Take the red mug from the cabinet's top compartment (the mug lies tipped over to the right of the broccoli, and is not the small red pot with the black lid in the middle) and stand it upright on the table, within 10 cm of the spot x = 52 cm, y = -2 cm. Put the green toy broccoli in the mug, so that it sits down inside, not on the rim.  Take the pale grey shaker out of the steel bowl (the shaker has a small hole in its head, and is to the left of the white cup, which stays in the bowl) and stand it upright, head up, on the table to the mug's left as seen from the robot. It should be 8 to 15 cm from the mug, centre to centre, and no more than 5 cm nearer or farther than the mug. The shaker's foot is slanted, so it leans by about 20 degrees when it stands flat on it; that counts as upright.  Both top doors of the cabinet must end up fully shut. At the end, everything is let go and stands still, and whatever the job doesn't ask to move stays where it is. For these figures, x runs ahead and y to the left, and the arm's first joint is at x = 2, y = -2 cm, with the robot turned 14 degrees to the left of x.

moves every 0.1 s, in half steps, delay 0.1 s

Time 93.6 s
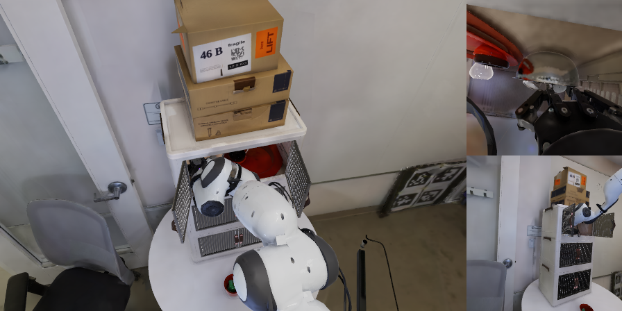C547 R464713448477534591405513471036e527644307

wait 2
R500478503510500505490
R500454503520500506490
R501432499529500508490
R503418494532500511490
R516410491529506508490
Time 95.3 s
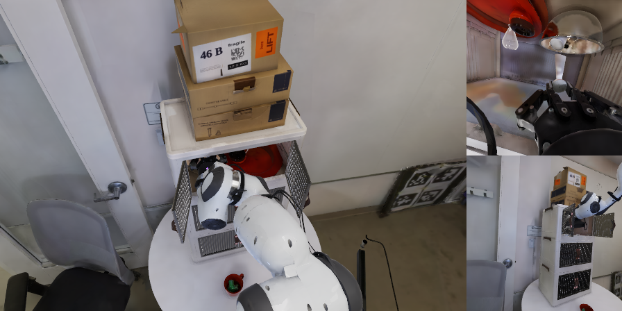C547 R477688439489510599402516488035e529630286

R511508404490502504490
R502510394487504504490
R498506414489504502490
R500514415490504501490
R503526415487506501490
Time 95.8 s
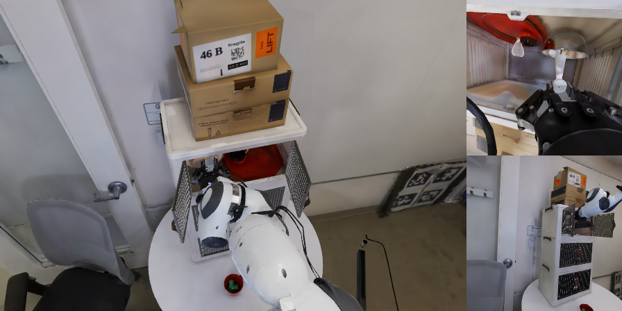C547 R480690424492515599401513490035e526626272

R501538408484508501490
R498532425487506498490
R498542431487506498490
R499552435487508498490
R499566432486510500490
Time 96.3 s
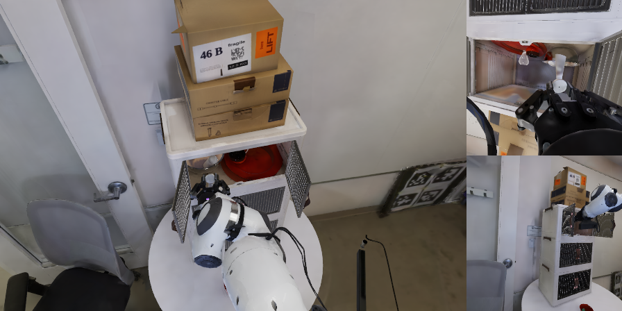C547 R481696410497522597401511495035e523624262

R497554448490506498490
R497558456492506497490
R498564463493506496490
R498578463492508497490
R494566470494506497490
